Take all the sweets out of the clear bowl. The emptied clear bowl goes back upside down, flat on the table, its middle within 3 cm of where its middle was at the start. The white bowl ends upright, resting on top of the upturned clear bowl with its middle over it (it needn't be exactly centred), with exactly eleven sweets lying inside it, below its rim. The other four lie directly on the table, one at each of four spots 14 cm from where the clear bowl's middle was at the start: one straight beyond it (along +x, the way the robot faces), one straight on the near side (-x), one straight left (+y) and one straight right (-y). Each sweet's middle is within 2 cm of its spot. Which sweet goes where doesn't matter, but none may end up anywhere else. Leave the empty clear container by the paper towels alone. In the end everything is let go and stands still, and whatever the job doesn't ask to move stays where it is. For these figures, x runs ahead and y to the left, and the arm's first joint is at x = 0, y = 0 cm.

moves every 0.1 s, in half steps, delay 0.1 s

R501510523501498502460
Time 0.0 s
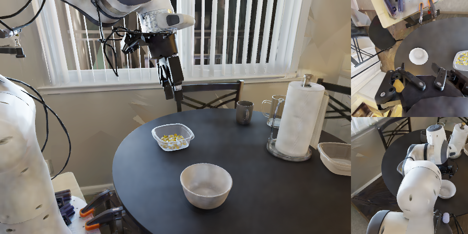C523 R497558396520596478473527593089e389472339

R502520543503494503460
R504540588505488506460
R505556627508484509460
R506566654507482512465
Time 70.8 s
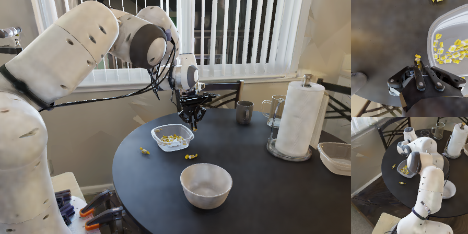C523 R520630506514599501402514485014e466517405

R527542529504496492490
R522532526504496492490
R519526523502496493490
R518524521502496493490
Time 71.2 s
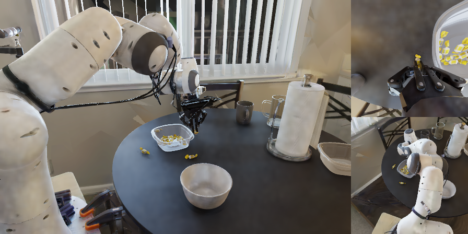C523 R522634507514599501402514486014e467521406

R518522521502496493490
R517524520502496493490
R517524520502496493490
R513522518500496494490
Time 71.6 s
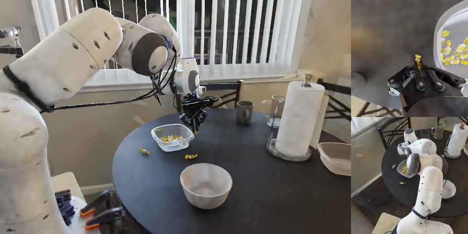C523 R522634507515599502402515485014e467522406

R510516515
R508508509
R507498505
R504494499
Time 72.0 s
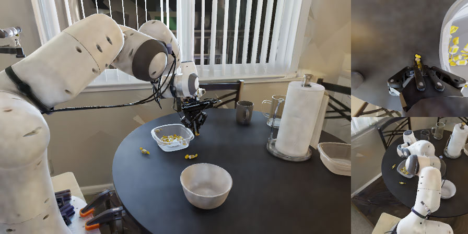C523 R523638510517599502403517483014e467526408

R502494496
R499496496
R496498495
R495498494
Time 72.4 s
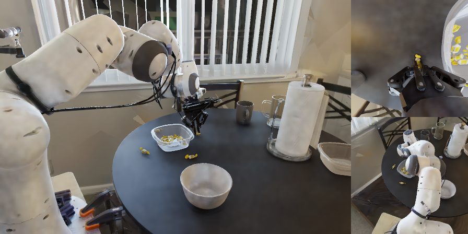C523 R524637510517598502403517483014e467526408

R495498494
R495498494
R495498494
R495498494
R495498494
R495498494
R496498495
R496498495
R496496495
R499496496
R499496496
R500496497500502500514
R499498498501502502511
R499500498501502502511
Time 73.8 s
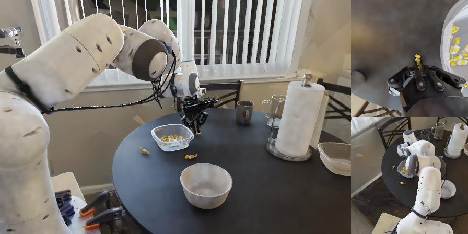C523 R524637509517598502403517483017e467525408

hold
R493480501
R490460503
R483414501
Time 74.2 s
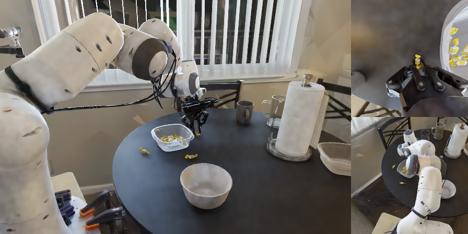C523 R524636509517598502403517483024e467524407

R476378496
R469364476494494518500
R463366456488484536500
R469412435484472555500
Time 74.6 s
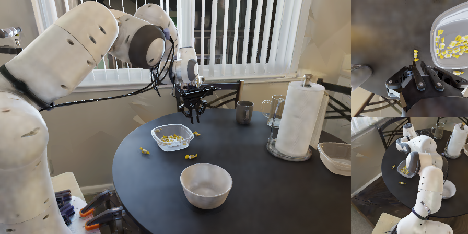C523 R521620509513599501402513483024e466516405

R481460427483464569500
R489518444487468563500
R491564468494474555500
R490584498500484537500
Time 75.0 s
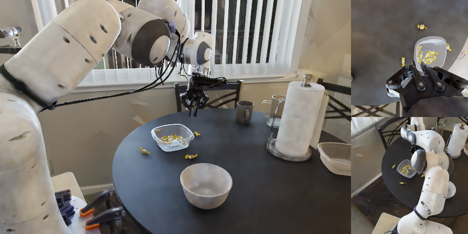C523 R516610495485598489407482469024e469514400

R490582516504492523500
R495556525505496512500
R502528524505498506500
R509510524505500503500
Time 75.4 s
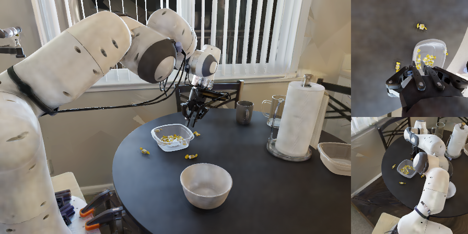C523 R513620492474596486411471464024e473523401

R512502524
R512504521
R511508519
R511508519
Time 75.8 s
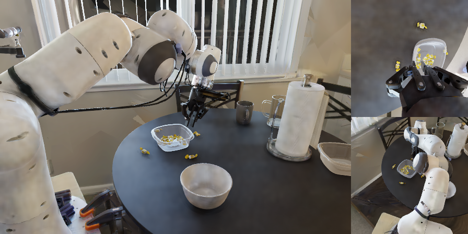C523 R513620493473595487412470464024e473524402

R514504517
R516496513
R516490510
R511486504
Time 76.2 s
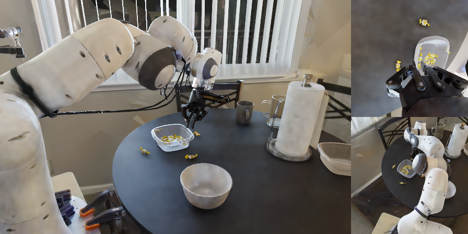C523 R513622495472595488412469464024e473527403

R506490500
R502496499
hold
R497500497
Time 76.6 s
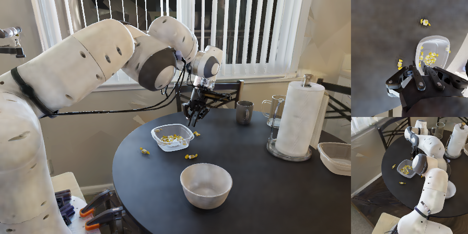C523 R515621496472595489412470464024e473528403

R499500496
R499500496
R500500494
R500500494
R500500494
R499500496
R499500496
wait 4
R500496500
hold
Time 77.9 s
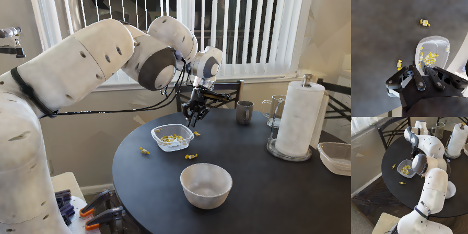C523 R514621495472595488412470464024e473528403

hold
hold
hold
hold
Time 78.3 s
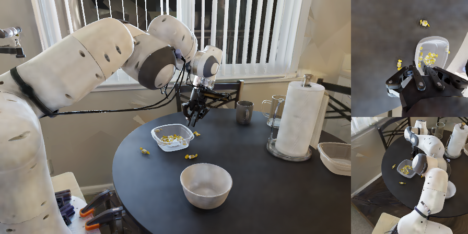C523 R514621495473595488412470464024e473527403

hold
R496516498500502500513
R492528496500502500513
R486542496502502499511
R485550494
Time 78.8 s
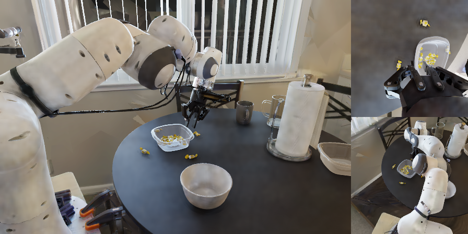C523 R514623495473595488412470464036e473527403

R485548494
R488542495
R493524498
R497512503
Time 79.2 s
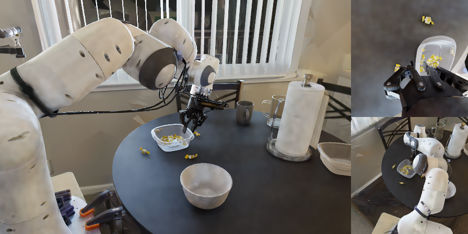C523 R511630494473595488412470463037e474527402

R501504504
R501500504
R501500504
R501500504
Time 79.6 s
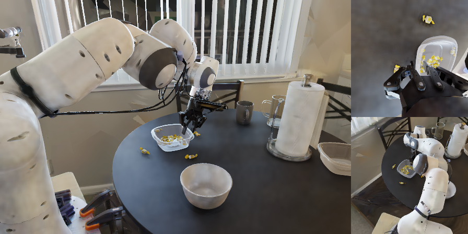C523 R511631493473595488412470463037e474527402

R501500504
hold
R500498503500502500463
R498498501500500500463
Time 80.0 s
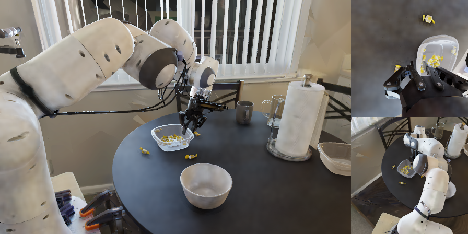C523 R511631494473596489411471464036e474527402

R498498501501500502466
R498498501501500502475
R500498500500500500483
R500498500500500500484
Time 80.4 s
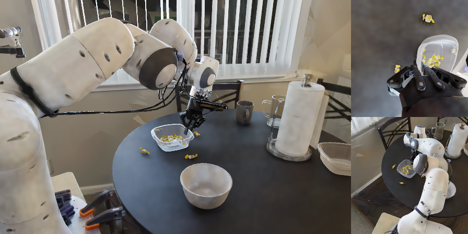C523 R511631494473596489411471465017e474527402

R500488500500500500484
R500476500
R502446496501500502490
R502418490
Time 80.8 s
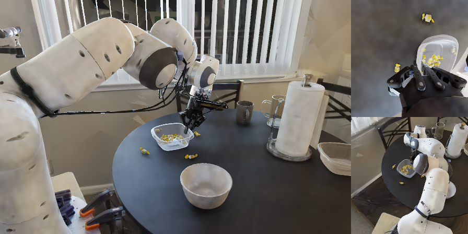C523 R511629495473596490411471465017e474526401

R504388471511504509490
R503366453517506517490
R502368425538512533490
R507378405556512545490
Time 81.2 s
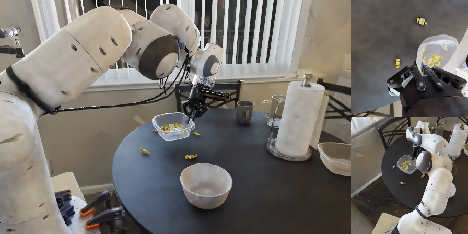C523 R513615494469595497411470466017e476518394

R510412382569516554490
R512442368574518560490
R512474362563520554490
R511492370549520545490
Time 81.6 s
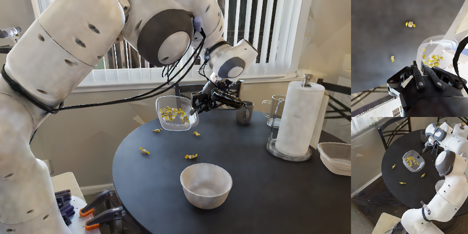C523 R516600477446579529418457463017e482505370

R513502379527520529490
R515502388511520519490
R523500384490518503490
R531498375472518492490
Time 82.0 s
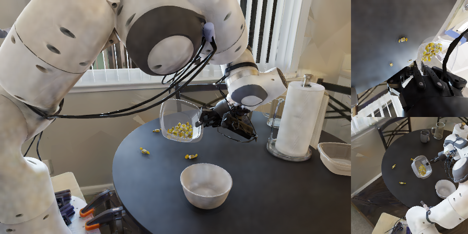C523 R519603455438564545422447467017e485503351

R541494359451520479490
R548492342433522467490
R550488335426524458490
R549484334423524455490
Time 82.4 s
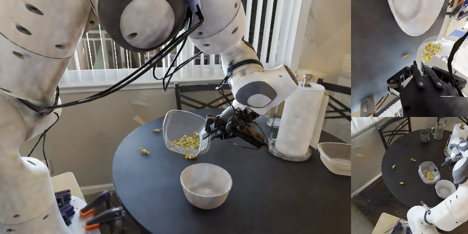C523 R525606433447577535416447487017e478494347

R545478348430524457490
R539476363438522458490
R532478398456518466490
R525482424468514475490
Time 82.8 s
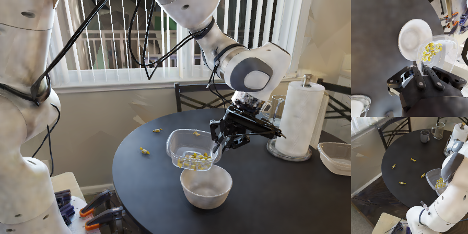C523 R530605410466594509407465513017e465482350

R519484458482508484490
R517488483491504489490
R517488499496500493490
R518488506
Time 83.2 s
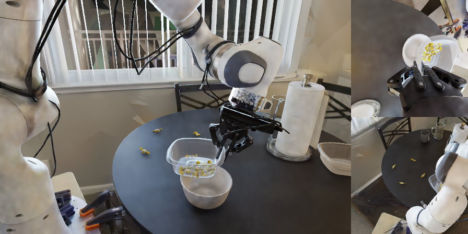C523 R531604402473596501406473521017e459479352

R516488507
R518488509
R516488507
R512490505
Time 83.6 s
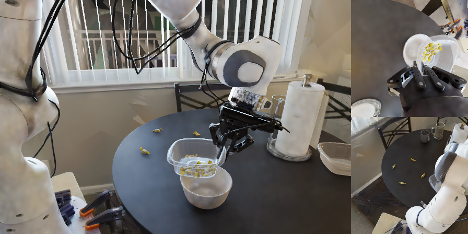C523 R532604402474597500406475521017e458478352

R511492504
R508496504
R504500502
hold
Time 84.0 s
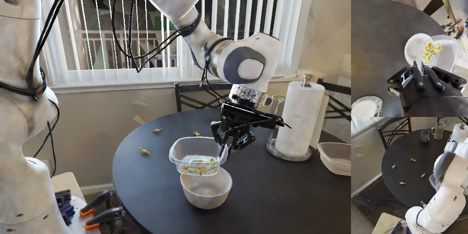C523 R533603403476597500405477521017e458478353

R498504501
R498504501
R498504501
R498504501
R498504501
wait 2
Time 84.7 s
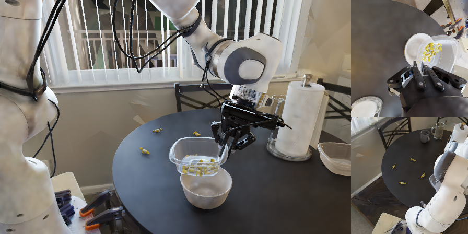C523 R533603403475597500405476521017e458478353

hold
hold
hold
hold
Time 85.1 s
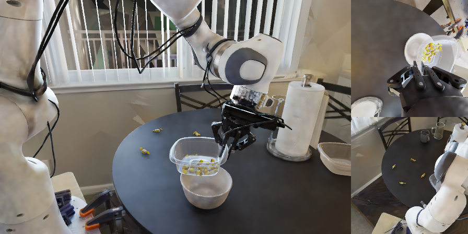C523 R533603403475597500405475521017e459479353

hold
R510498487
R519498473
R536494446493500495490
R549492425488500492490
R548478426470500480490
R541464437454500470490
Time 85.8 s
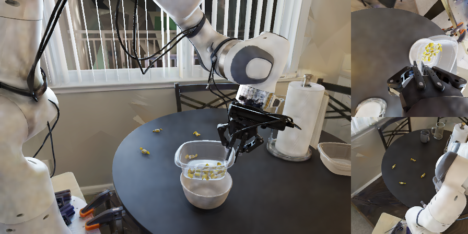C523 R538602396478597495405479522017e459479352

R521452466433502454490
R502440490416502443490
R485442513406500435490
R475450523404500429490
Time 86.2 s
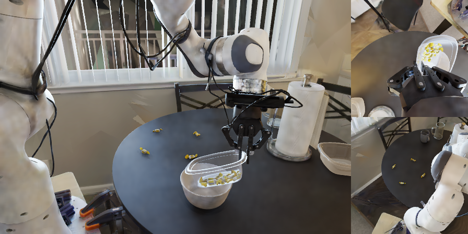C523 R544598389498592461403507523017e457478357

R475472523423500439490
R480498522440500451490
R486516514458502465490
R495524509465504474490
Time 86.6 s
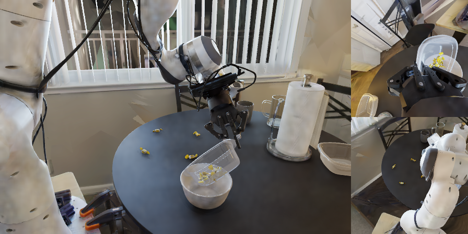C523 R539591394524565428411544510017e456480369

R496518514469504479490
R494508521469504479490
R489504527469502479490
R486502533469500479490
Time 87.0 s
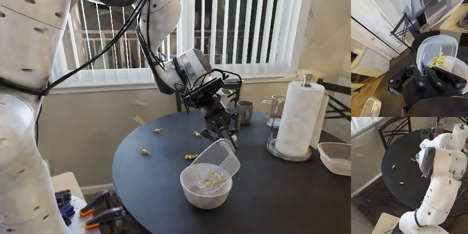C523 R538592395529548417417556502017e461486376

R486504533472500479490
R486504530472500479490
R488506526475502482490
R489506525476502484490
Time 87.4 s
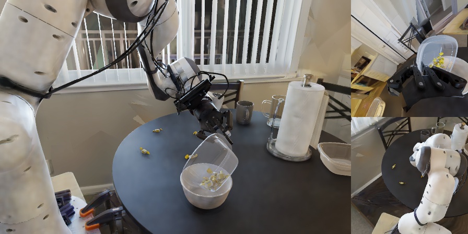C523 R535591400534530411424564492017e463492384

R490508522478502487490
R491508521481502487490
R491510518483502489490
R491510518484500490490
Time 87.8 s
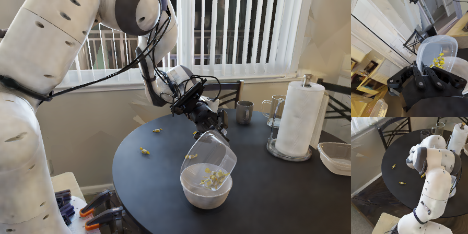C523 R533590403536517408429569485017e464498391

R491510518484500490490
R490510519484500490490
R490510519484500490490
R490510519484502490490
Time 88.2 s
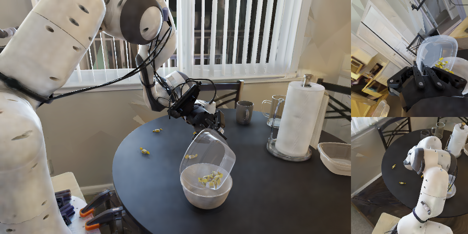C523 R532590405537507407433571479017e465503396

R489512517484502490490
R490512516484502490490
R490514516483500489490
R491516518483500489490
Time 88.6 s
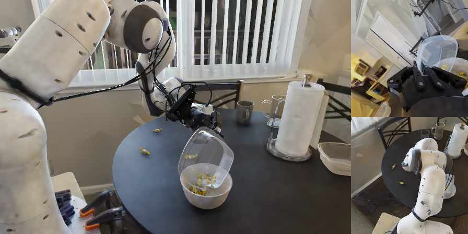C523 R530590408537497407437572473017e465509401

R491516518485500489490
R491518518485500489490
R490516516485502489490
R490516516484502490490
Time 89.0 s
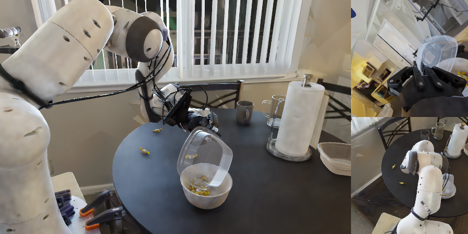C523 R529590410537487408441574466017e464515405

R493512514485502492490
R496508508488502492490
R500500503491500495490
R501492502493500495490
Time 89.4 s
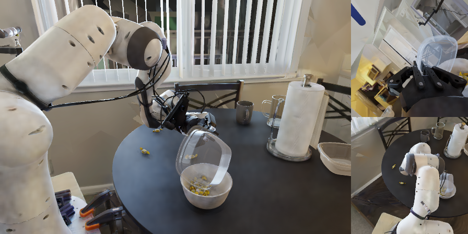C523 R527590412535478409445574460017e463520409

R502472499
R502454499
R500436497
R500422497
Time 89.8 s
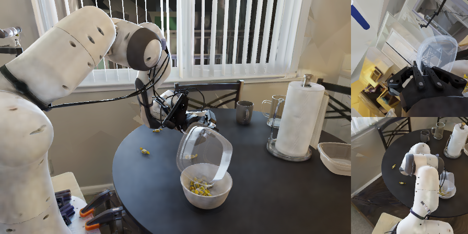C523 R527586412534474410448574459017e463520409

R500438494501500507490
R501460492499498508490
R498482488499498508490
R497496487498496510490
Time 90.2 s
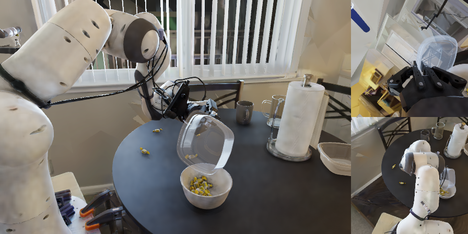C523 R528577414532475409448576461017e461516408

R497502487498496510490
R497502487498498510490
R499500490499498508490
R502500493501498507490
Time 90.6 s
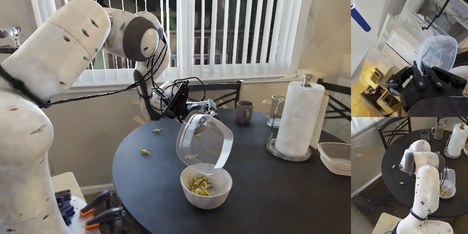C523 R527577413533474409447574459017e461514407

R503500495
R503502497
hold
hold
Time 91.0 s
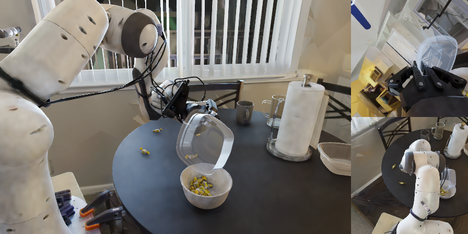C523 R528576412535475410446573458017e461513407

R498504501
R498504501
R498504501
R497504500
R497504500
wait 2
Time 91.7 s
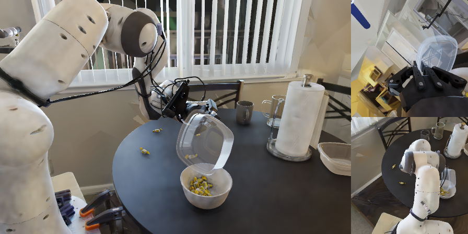C523 R528577412535475410445573459017e460512407

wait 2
R497502515503492495490
R493504529508486491490
R487504556517472486490
R481500576521460482490
R478496592526450478490
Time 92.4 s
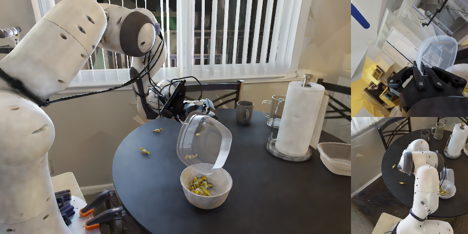C523 R526578416540478411450576459017e458512408

R476490599528444477490
R474490597529442476490
R476488596531442474490
R478490592531442474490
